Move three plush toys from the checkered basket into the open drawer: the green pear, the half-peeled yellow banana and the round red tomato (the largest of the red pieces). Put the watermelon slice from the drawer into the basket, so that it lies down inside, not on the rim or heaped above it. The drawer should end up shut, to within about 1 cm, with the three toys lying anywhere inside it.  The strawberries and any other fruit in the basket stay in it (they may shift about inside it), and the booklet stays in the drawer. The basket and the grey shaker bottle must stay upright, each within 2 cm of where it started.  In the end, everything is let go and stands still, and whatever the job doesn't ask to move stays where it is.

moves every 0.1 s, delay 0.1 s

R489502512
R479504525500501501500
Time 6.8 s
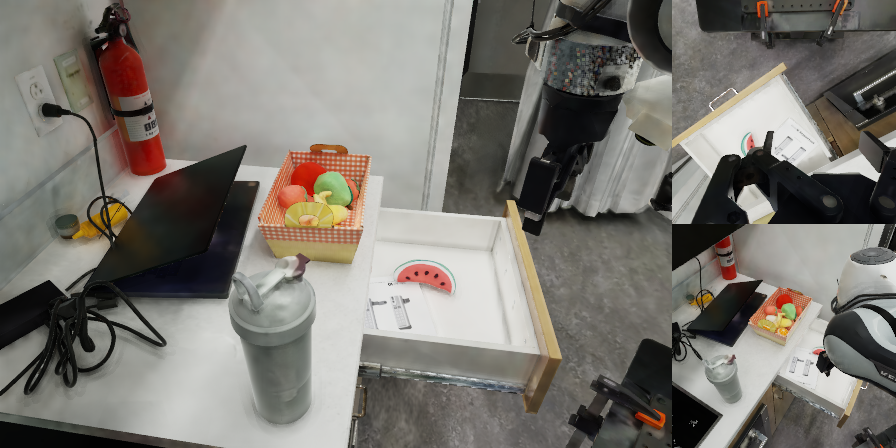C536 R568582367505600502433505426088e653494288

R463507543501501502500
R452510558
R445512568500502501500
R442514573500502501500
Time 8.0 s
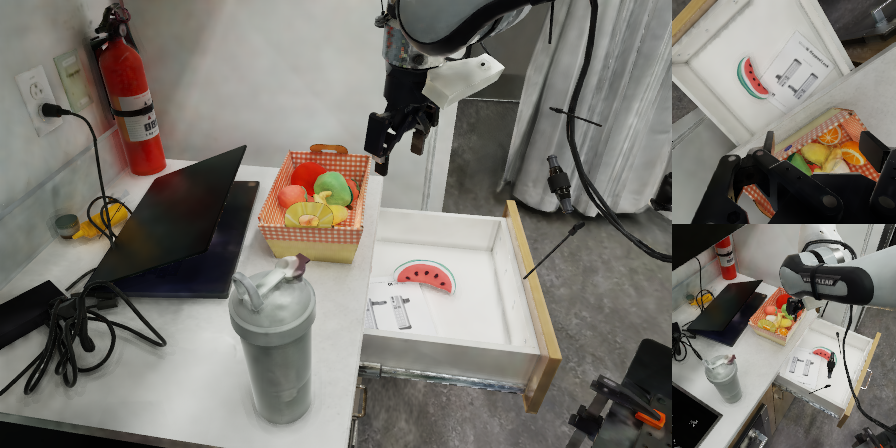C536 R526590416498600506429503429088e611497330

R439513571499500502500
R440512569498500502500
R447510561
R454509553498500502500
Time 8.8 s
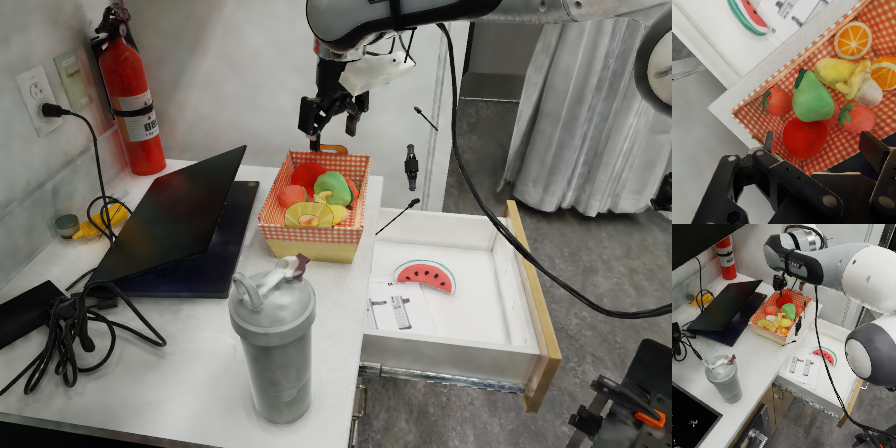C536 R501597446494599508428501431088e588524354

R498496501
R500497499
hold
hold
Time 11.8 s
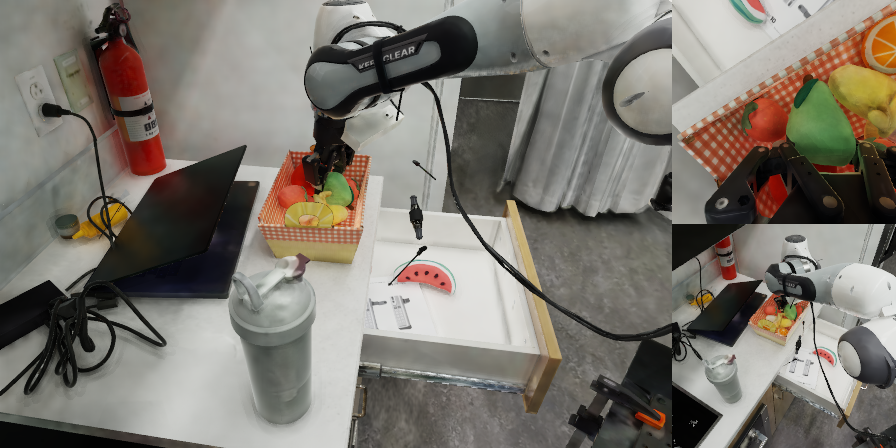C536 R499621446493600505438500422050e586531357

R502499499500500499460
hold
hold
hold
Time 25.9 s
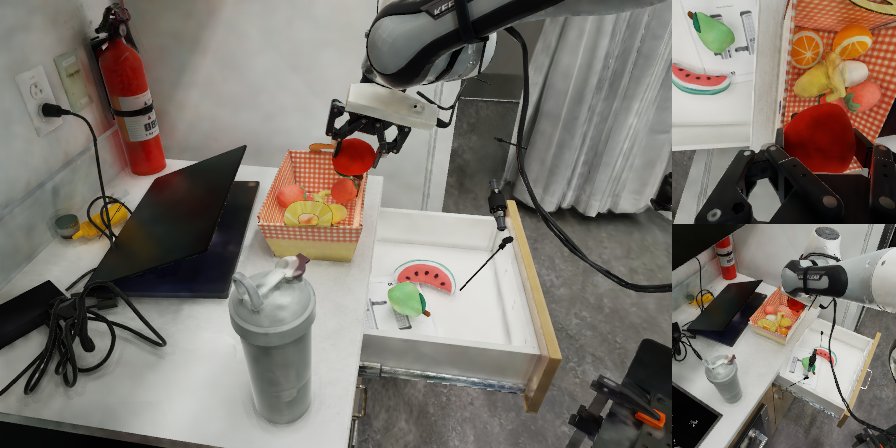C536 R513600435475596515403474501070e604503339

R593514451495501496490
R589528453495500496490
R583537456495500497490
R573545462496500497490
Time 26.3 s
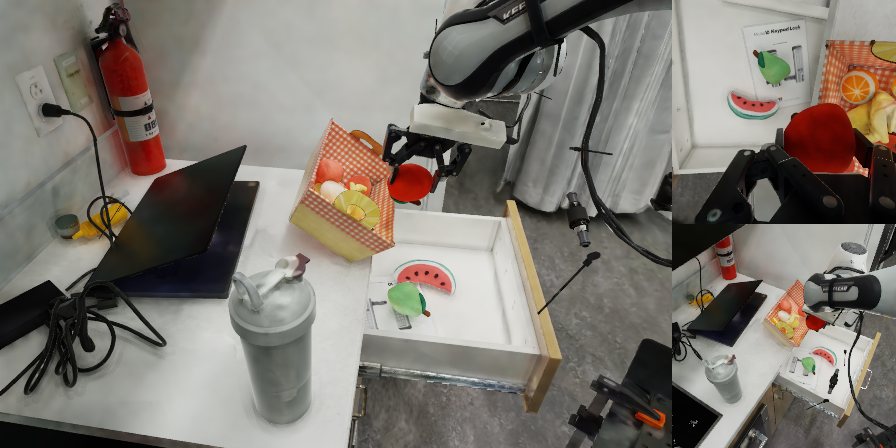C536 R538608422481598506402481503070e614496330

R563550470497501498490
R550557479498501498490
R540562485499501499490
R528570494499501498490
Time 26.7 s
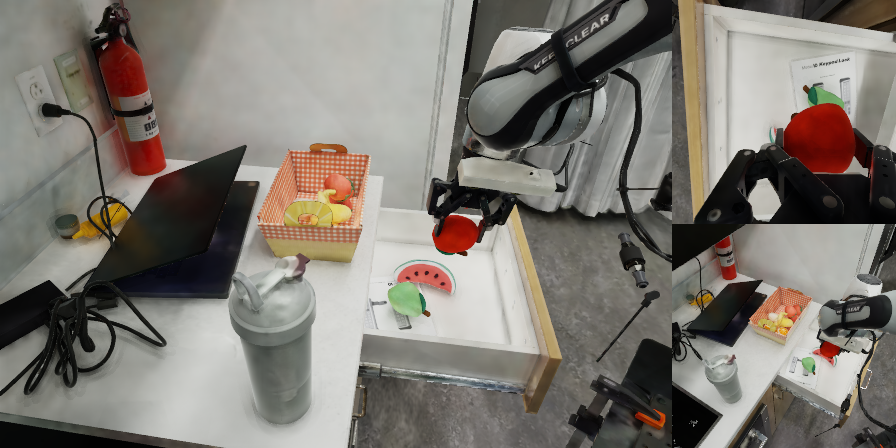C536 R557627410487599496401487505070e617495330

R520576501499501497490
R511572508500501497490
R504567512500501498490
R498554516
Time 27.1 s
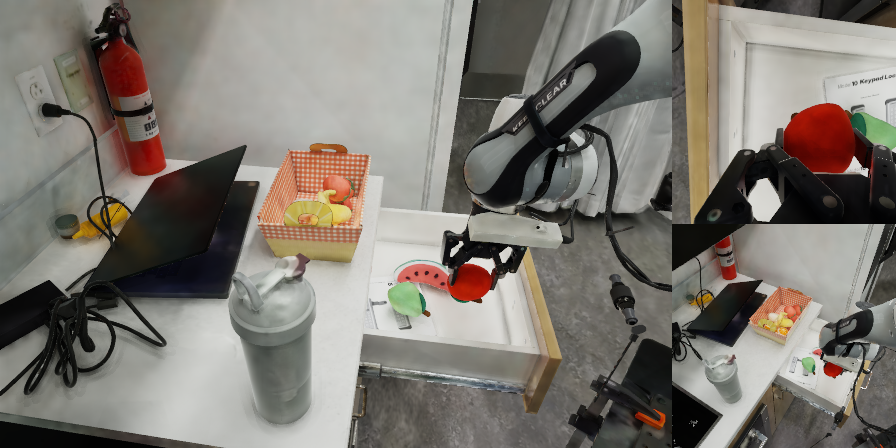C536 R565650404491599489401492506070e610501339

R494543520504500501490
R492523522505500502490
R492508521506500502490
R500500500500500500490
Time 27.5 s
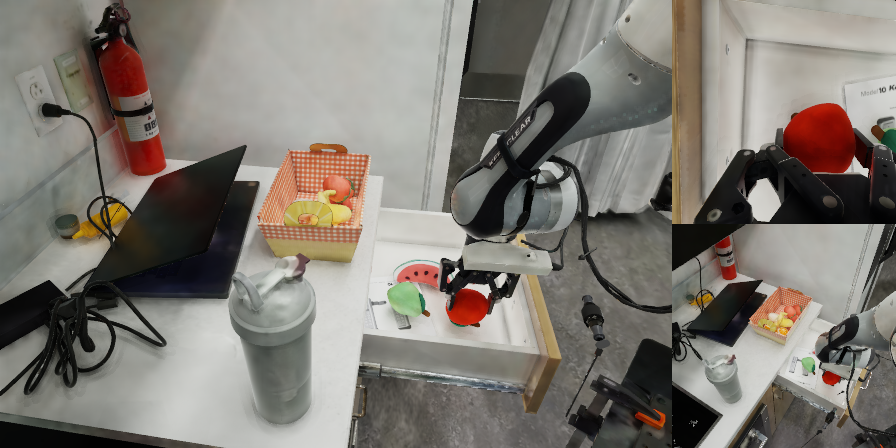C536 R566662403493599486400493506070e604508347

hold
hold
hold
R500500500500500500518
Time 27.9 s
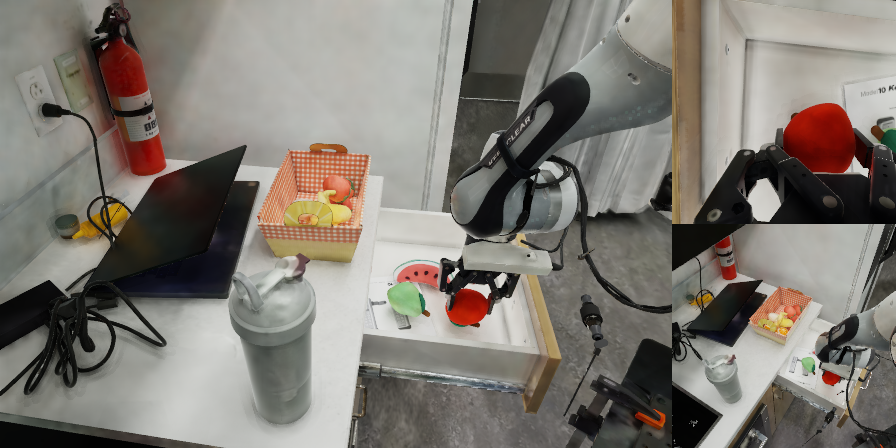C536 R566662403493599486400493506070e604508347

R500500500500500500518
R500500500500500500518
R500499504501500500512
R498495507
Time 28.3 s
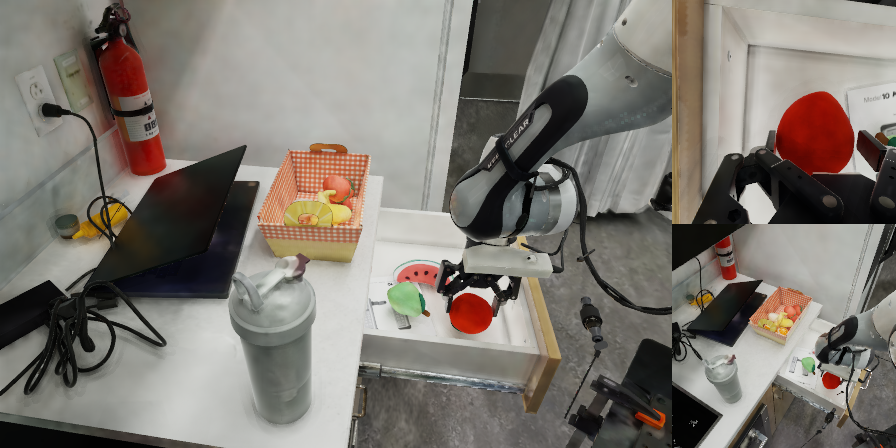C536 R566664401493598484400494505086e604508347

R498493508
R498493508
R499494506
R500495504
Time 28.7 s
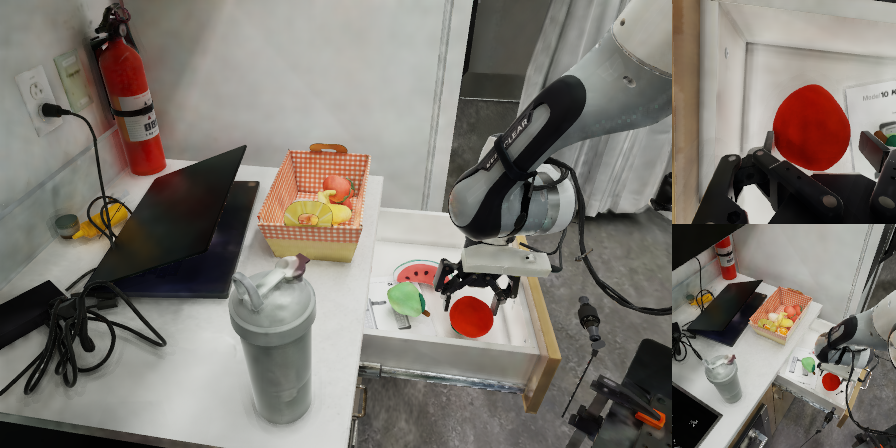C536 R566664402493598484400494505088e603508348

R501496502
R502497501
R502499500
R503500499
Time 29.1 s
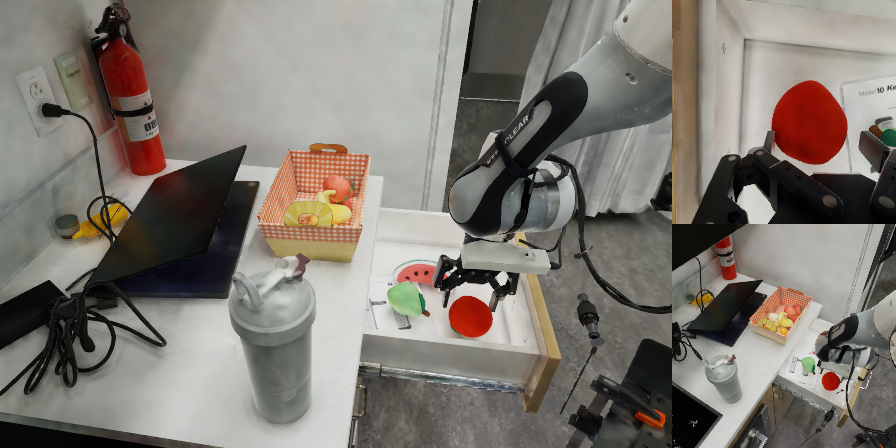C536 R565662403492599485400493506088e604508347

R502501498
R502501498
R502501498
R502501498
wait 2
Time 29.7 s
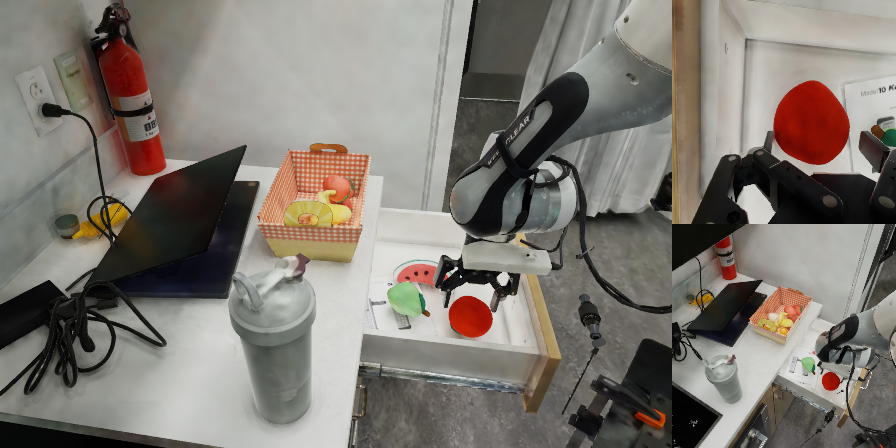C536 R566663403493599485400493506088e604508347

hold
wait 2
R500484501
R500468502
R498445504501497501500
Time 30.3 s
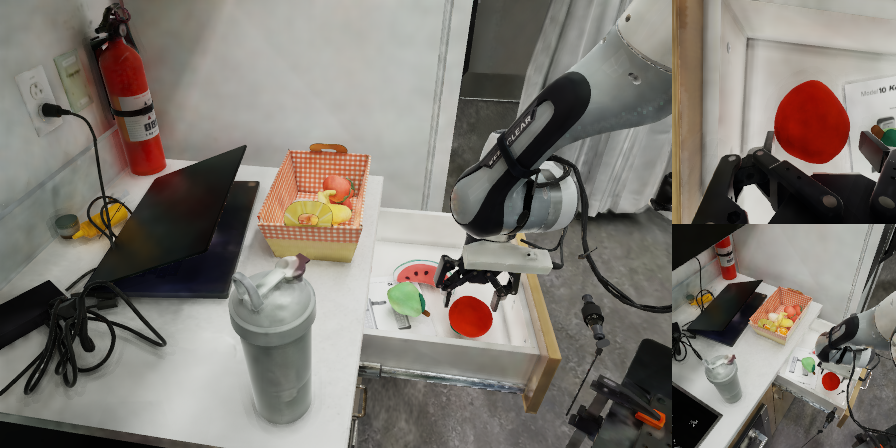C536 R566661404493599486400493505088e605507346

R496428503501493502500
R490417504505481506500
R485413503508470509500
R476417504510461511500
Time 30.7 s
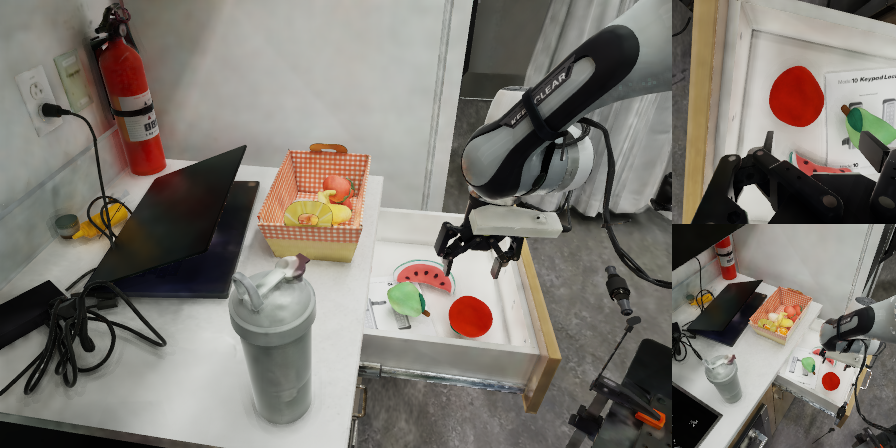C536 R564642408490599491401490493088e612500337

R469422506510456511500
R458432509511454511500
R448439514511453511500
R436450520511453512500
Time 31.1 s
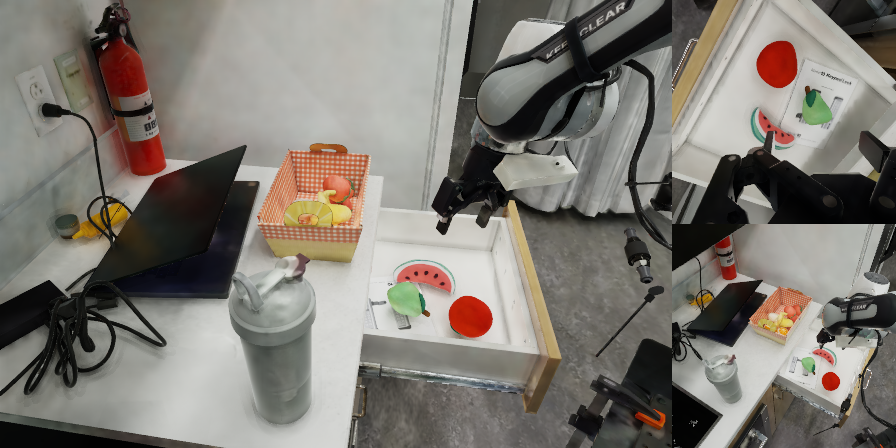C536 R555619412482598499415484451088e620494327

R427458523510453512500
R419470526510453513500
R414479528510453513500
R411491530510453512500
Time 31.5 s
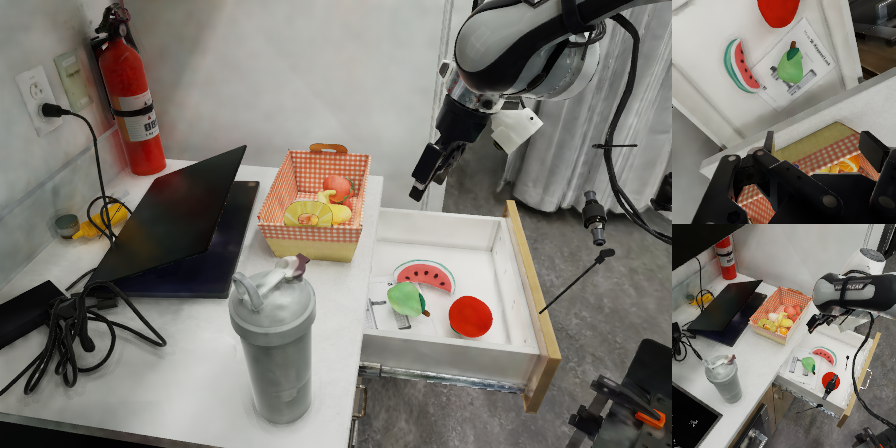C536 R537603417470595503449486415088e619494327

R410498531509454512500
R419503529507460510500
R428505527506465510500
R450506521502477507500
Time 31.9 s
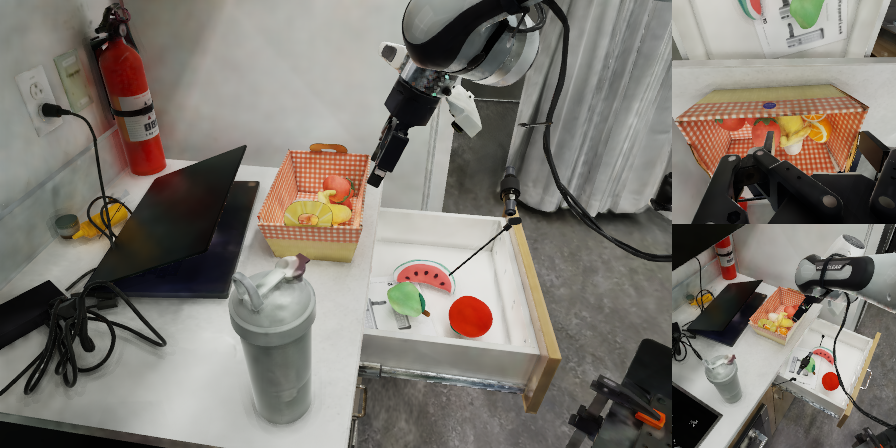C536 R515600424461592500490495401088e610499335

R468506515499486505500
R480505509498493504500
R486503505497495503500
R488503502497496503500
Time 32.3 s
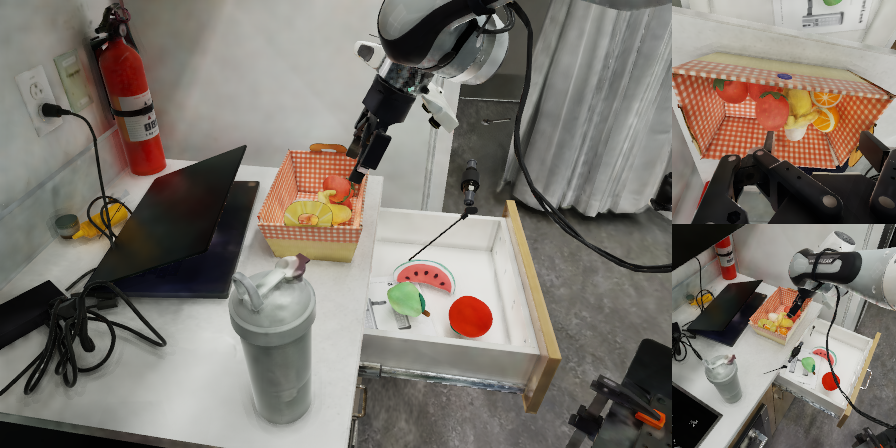C536 R508600428458591498503499400088e606504341

R488503501496497503500
R490504502497498502500
R493504503
R496502503
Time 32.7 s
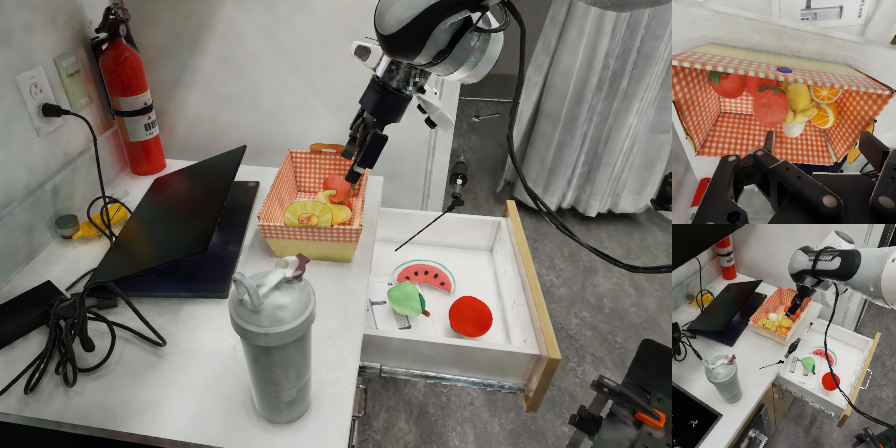C536 R506601428457590494506497400088e605505343

R498500501
hold
R501498499
R502499498
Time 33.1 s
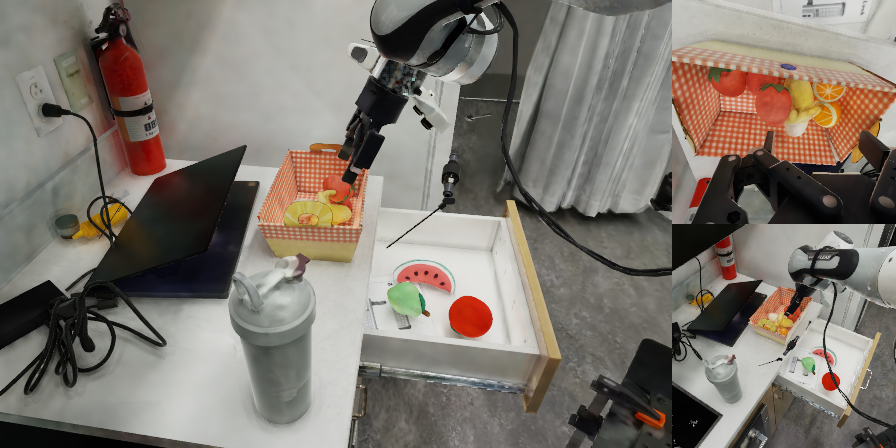C536 R505602429456590493507496400088e604506344

R502499498
R502499498
R502499498
R502499498
R502499498
R502499498
R492502498501504492476
R482504498502509485476
R471505500504512477479
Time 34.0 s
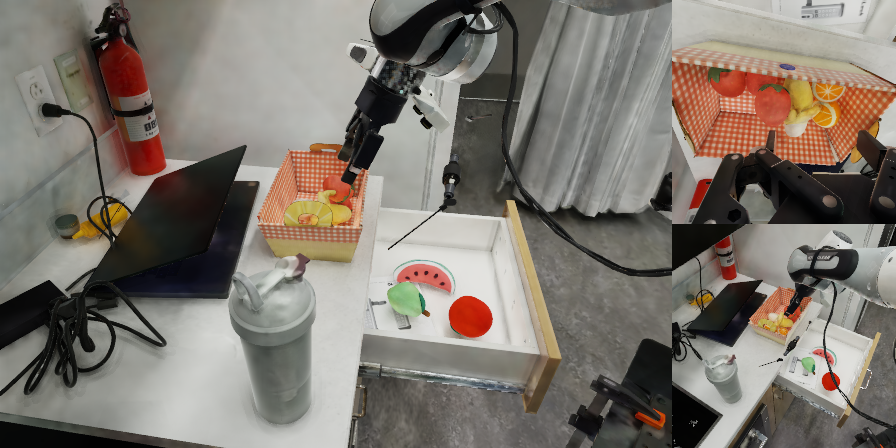C536 R505602428459591494505496400080e603507344

R461508503505515474489
R458511508506515474500
R458514513506516474500
R470513517506512481500
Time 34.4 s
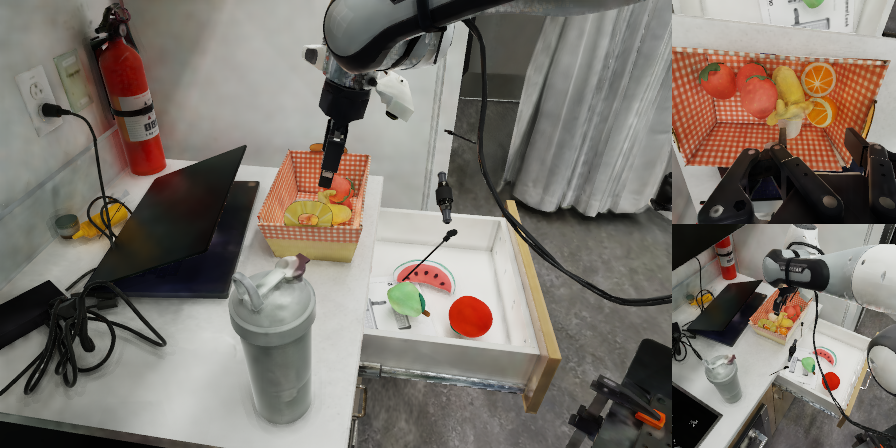C536 R496601424481598499493497400064e594511344

R479511520505508488500
R488509519505505494500
R494505517504504496500
R497503513504503497500
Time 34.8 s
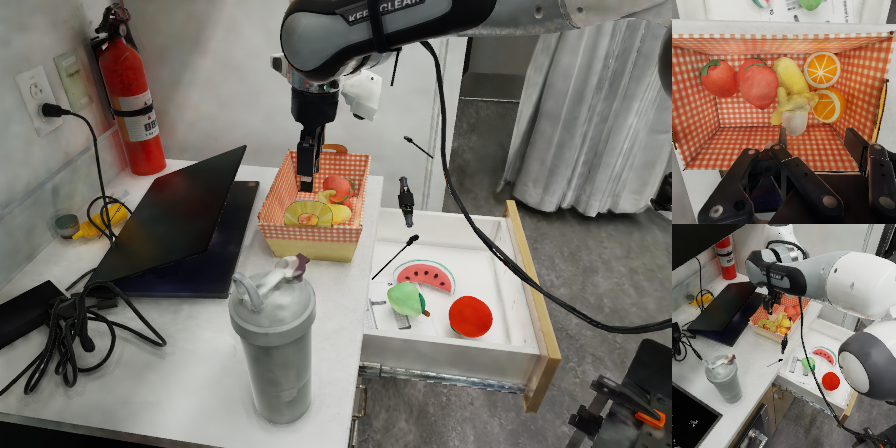C536 R491604426492600501487500401064e585520346

R496502509503502497500
R496503505503502498500
R496503503
R497503501
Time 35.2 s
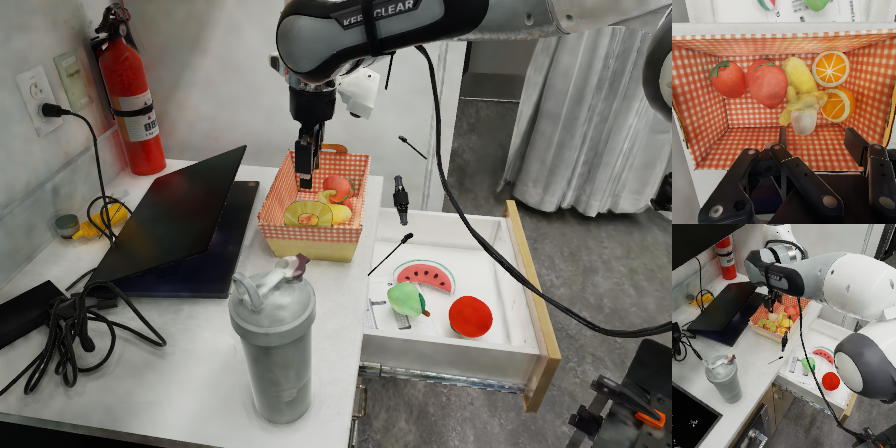C536 R490604428494600504485503401064e584522347

hold
hold
R502499501
hold
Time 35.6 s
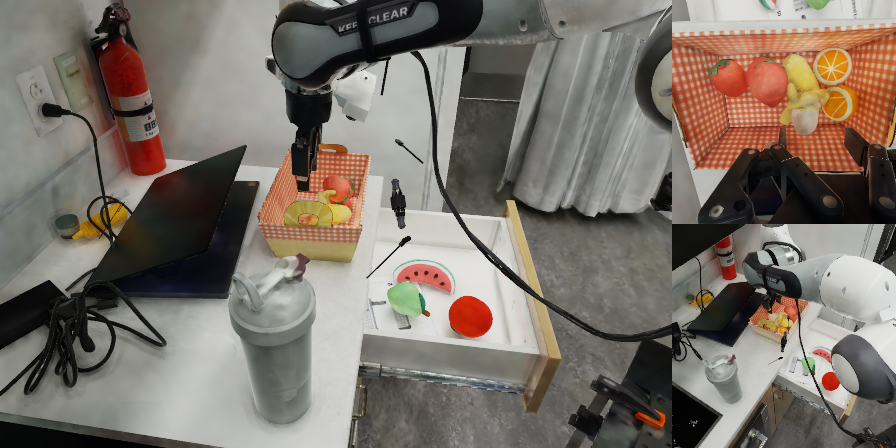C536 R490605429495600505484504401064e583523347

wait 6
R499515500
R498531501
R496543502
R495550503
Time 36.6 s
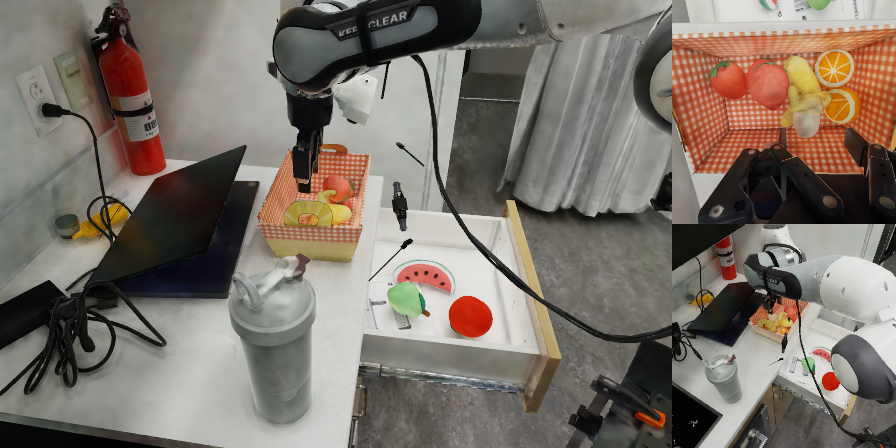C536 R490608429495600505484504401064e582524347

R494548502
R494543502
R495528501
R496515501
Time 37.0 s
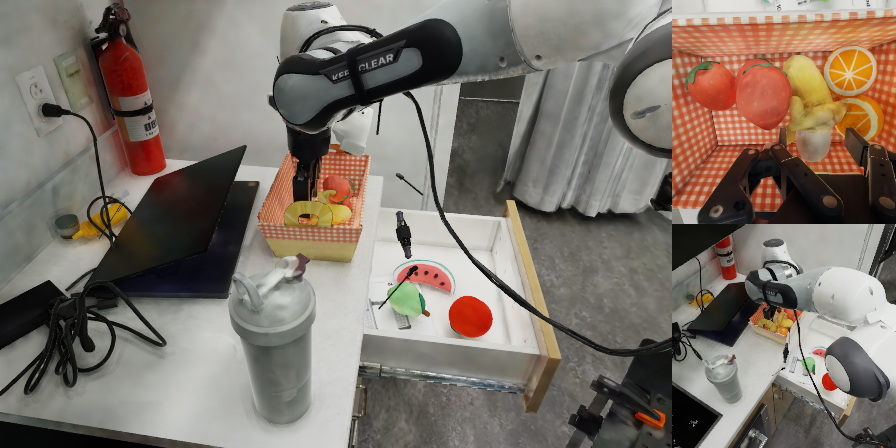C536 R490621429496600505484504401064e580528349

R497506501
R497502500
R497502500500499502460
R497502500500499502460
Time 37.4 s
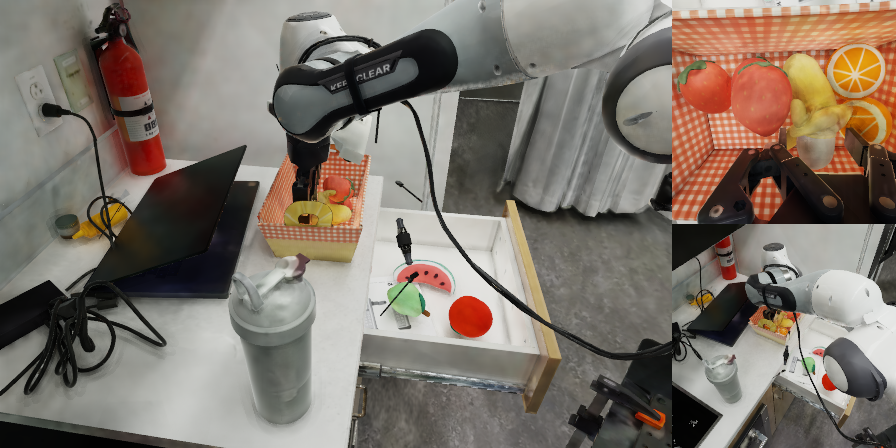C536 R489623430496600505484504401062e580529349

R499502500499500501460
R500502500499500501460
R501502500499500500460
R500502499500499500467
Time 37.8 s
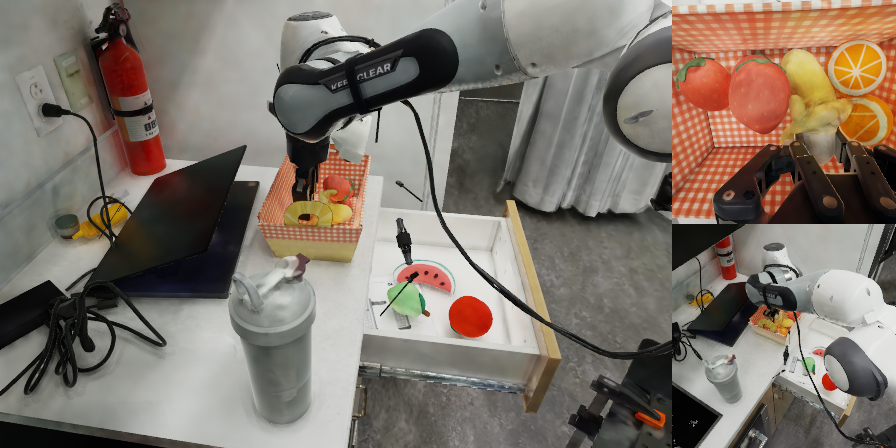C536 R489623430495600505484504401032e580529350

R500502499500499500471
R499501499500499500471
R500501499500499500471
hold
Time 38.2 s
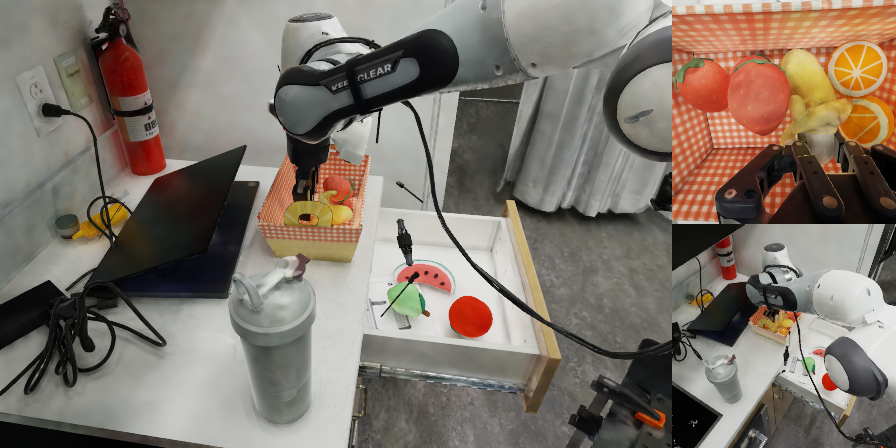C536 R489624430495600505484504401030e580529350

hold
hold
hold
hold
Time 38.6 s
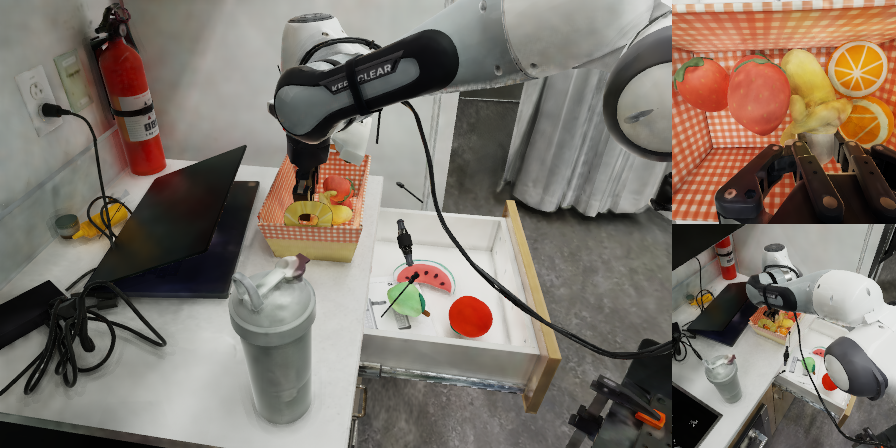C536 R489624430495600505485504401030e580529350

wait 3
R499495499
R499491498
R497483497
R496476496
R497467494
R498462493
R501456492
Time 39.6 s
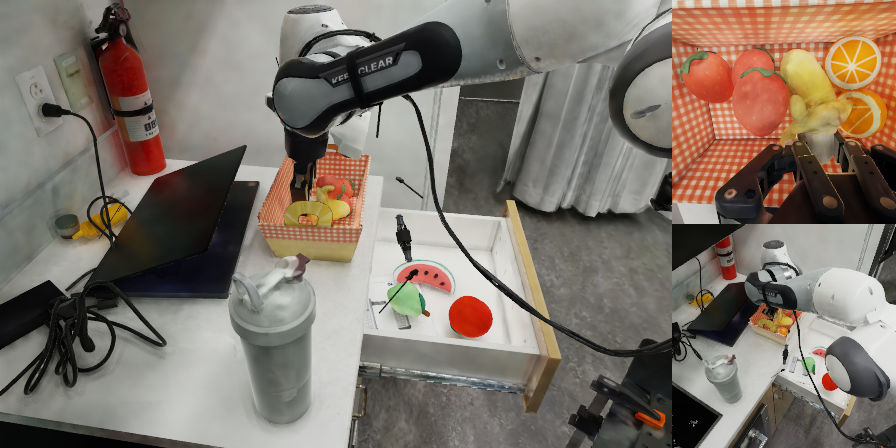C536 R487619429493600506486504401029e580527349

R504452492
R507448493
R510447494
R515449494499502498490
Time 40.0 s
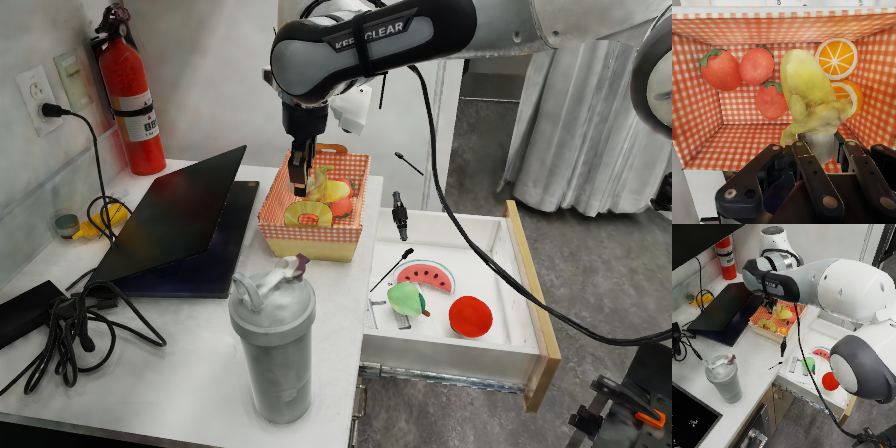C536 R487607428493600505486504401029e583523347

R520453495499502498490
R526463496499502497490
R531472497499502497490
R527483497499501497490
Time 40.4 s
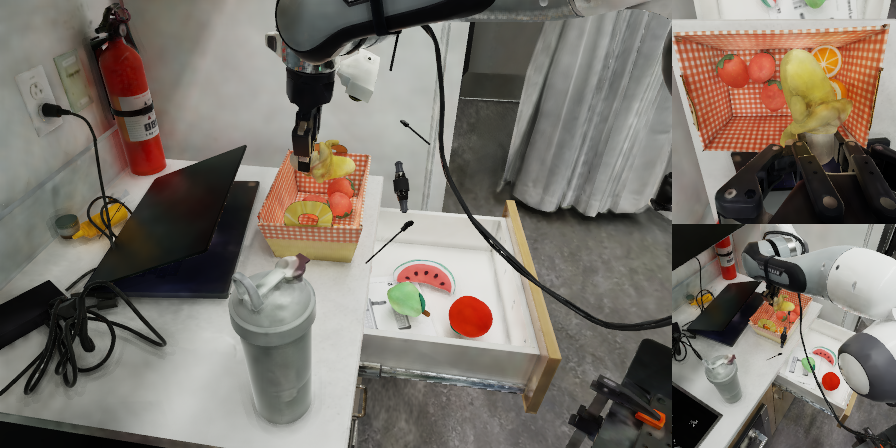C536 R490595427492600505485504401029e586519345

R522490496499501497490
R516494495499500497490
R512496496499500497490
R510496497
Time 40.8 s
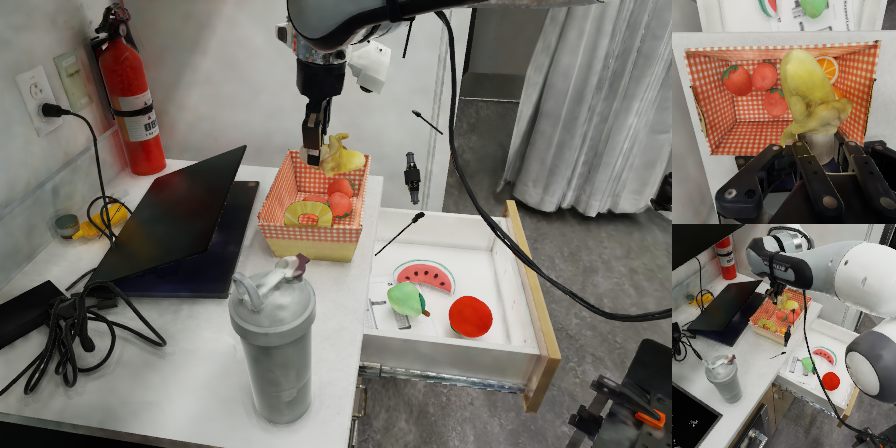C536 R494593427492600505485504401029e588516344

R509495497
R509494498
R507495499
R505497500
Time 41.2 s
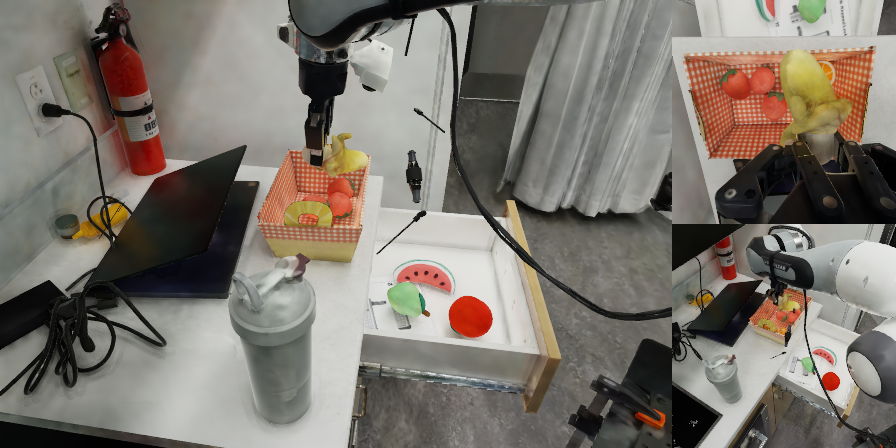C536 R495592426494600504485503401029e589515344

R502499501
hold
R500502501
hold
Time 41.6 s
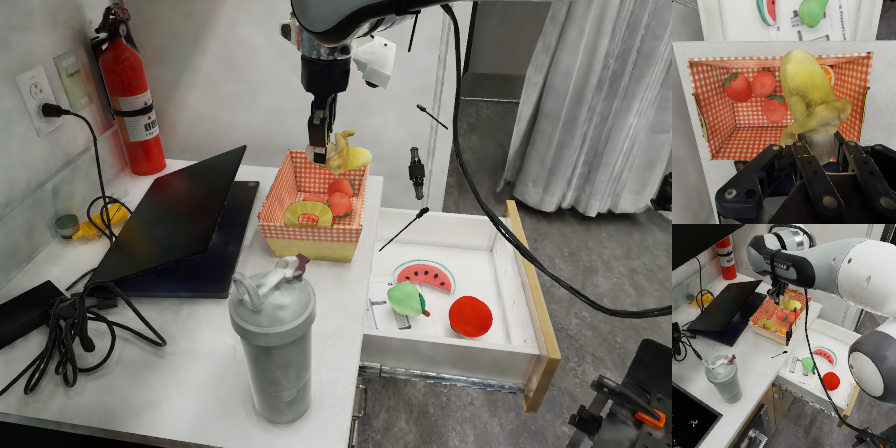C536 R496591426495600504485503401029e589514343

hold
R498500501
R498500501
R498500501
R498500501
R498500501
R515503507500506500490
R531505513500511500490
R555509521500518501490
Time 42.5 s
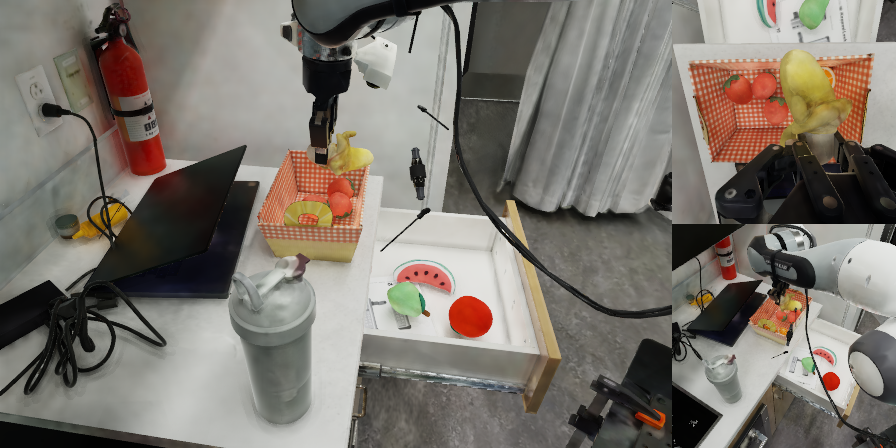C536 R498592427496600504483503401029e590514343

R571510526501524501490
R582511526501527502490
R585511523500528502490
R585512520500529503490
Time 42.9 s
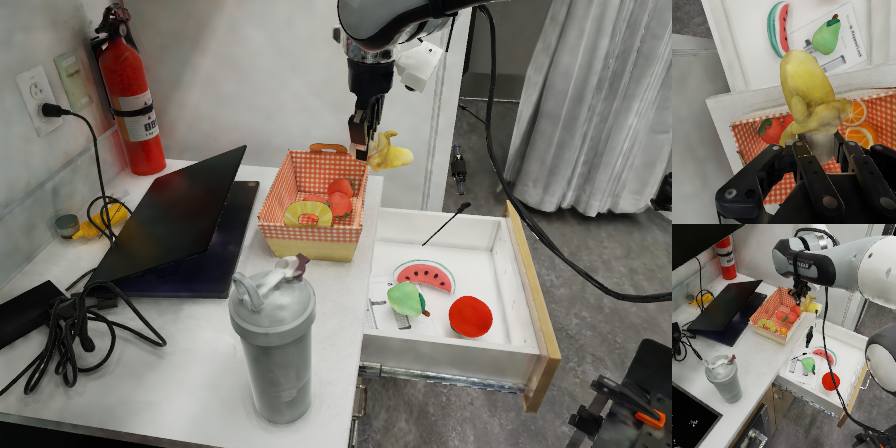C536 R519596437499600506463505407029e597509343

R582513518500529503490
R579519518501530504490
R575524518501530504490
R569536517501530504490
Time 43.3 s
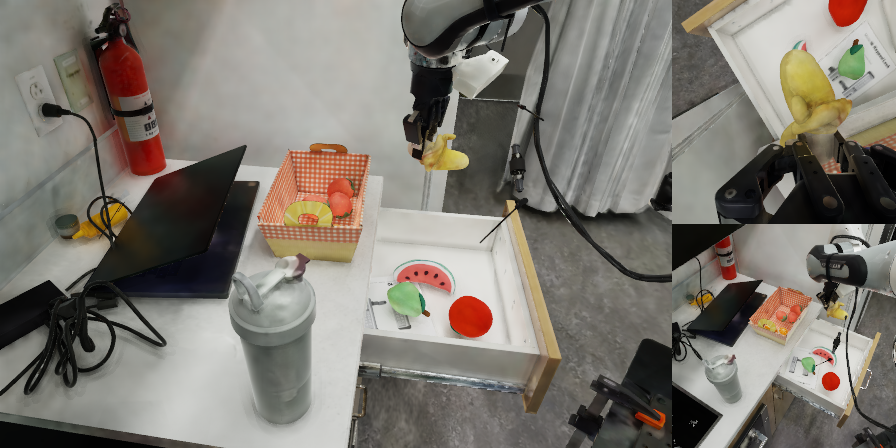C536 R546601446501600506439506421029e605504343

R563546516501529504490
R551559514501529504490
R541569513501530504490
R527580512501530503490
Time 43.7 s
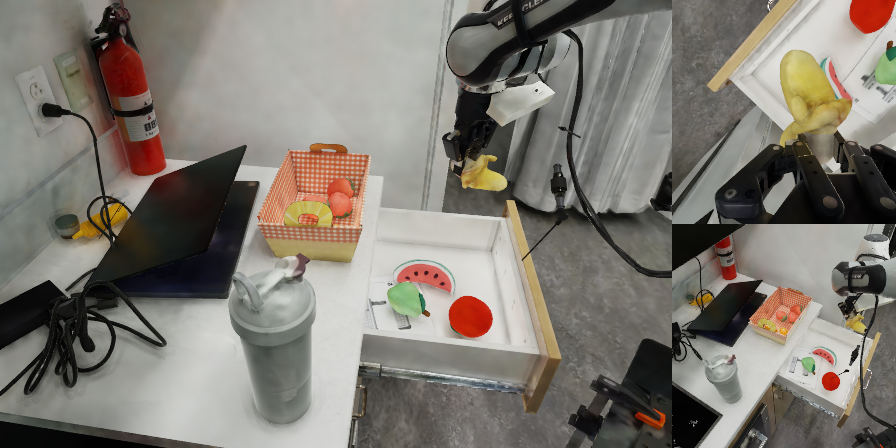C536 R568614451502600506419505441029e609504345

R517588511502530502490
R506585510502525502490
R499580509502521501490
R495569509502514502490
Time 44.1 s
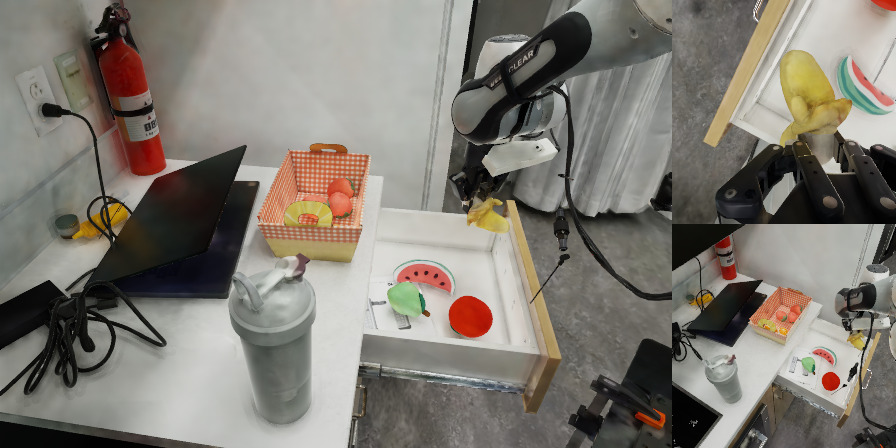C536 R576639452503600505407505464029e605511352

R493561509502509502490
R491550510502506502490
R491542511502505502490
R491527512502504503490
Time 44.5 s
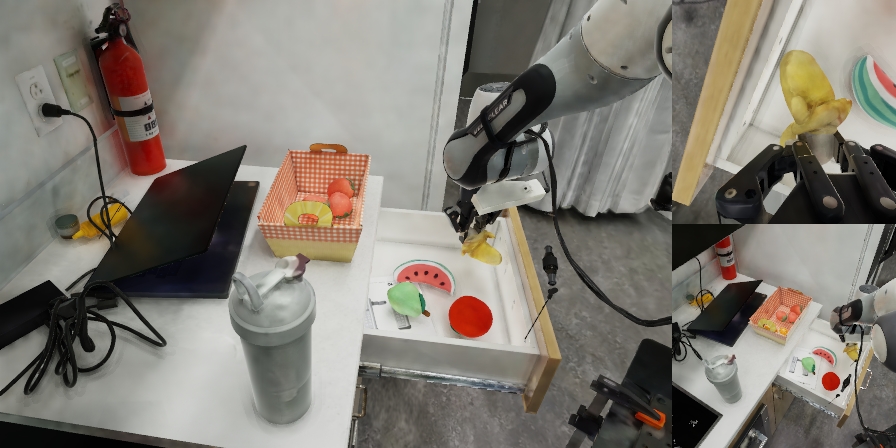C536 R577657451504600506405506470029e600519358

R491515512502504503490
R491506512501503503490
R491502512501503503490
R491501510501503503531
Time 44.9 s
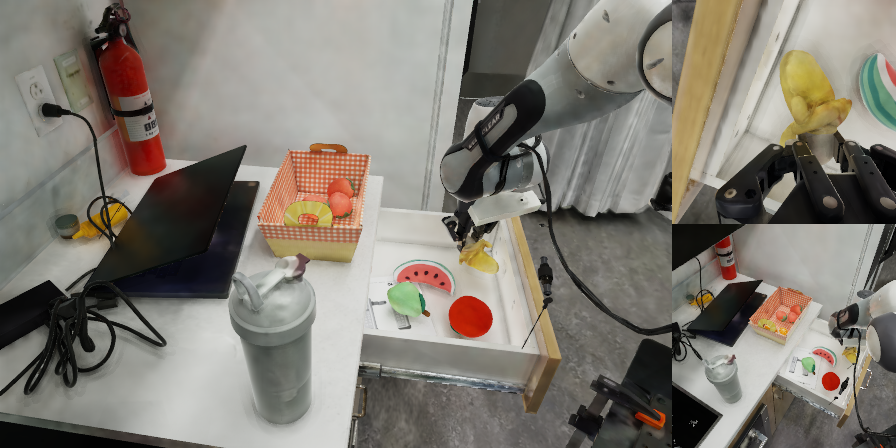C536 R577662452504600506404506471029e598523361

R492503509501503503531
R494504507501503502531
R496504505500502501523
R498503503500501500514
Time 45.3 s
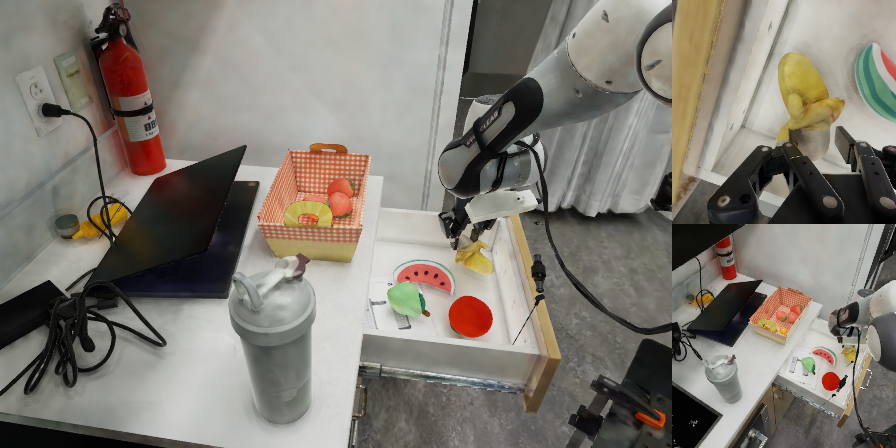C536 R575662454502600507404504473050e598523362

R499502501500500500506
hold
hold
hold
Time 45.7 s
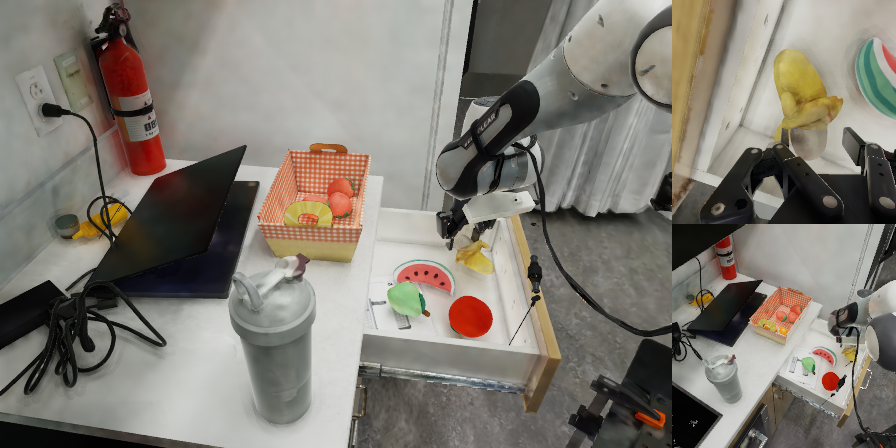C536 R574663454502600507404504474060e598525362

R501498499
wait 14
R501500498
R501500498
R499482496
R496464494
R487453487500496500516
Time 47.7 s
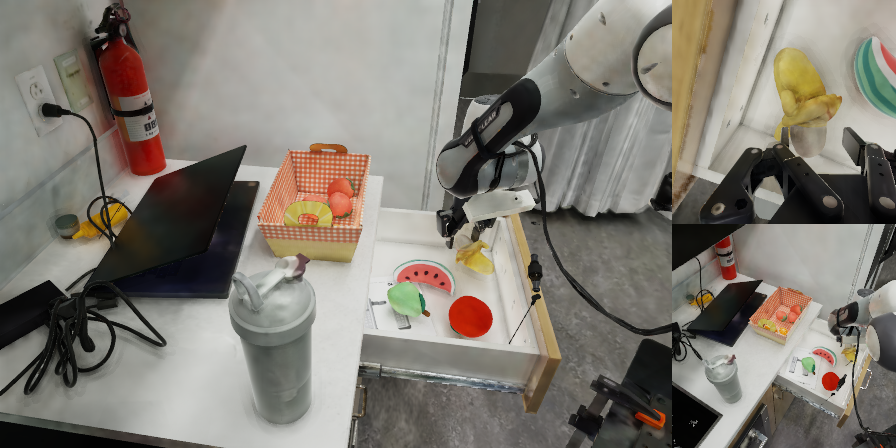C536 R574661455501600507404503474060e599523361

R481449479499491499516
R475459473497475498513
R474471470496460497500
R473484470496449496500
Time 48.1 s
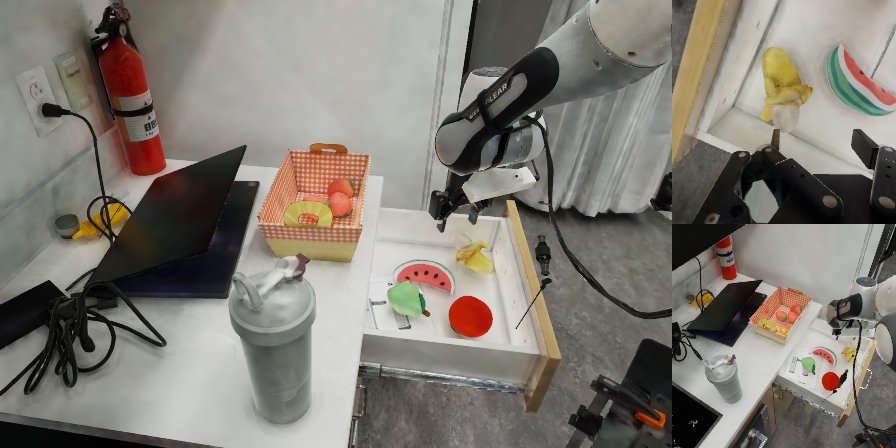C536 R567648451499600507408502460076e601516356

R473493472496444496500
R473498473495442497500
R474499475495442497500
R484499485496459498500
